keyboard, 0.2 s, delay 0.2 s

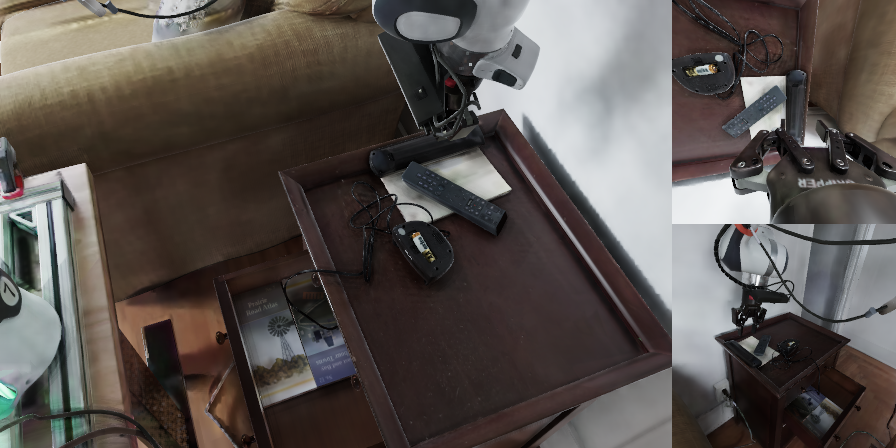R 156 661 634, -8 98 20, -32 -22 92, 59. Camera 1026, 0 83 55, 100 0 0

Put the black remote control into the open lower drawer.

-
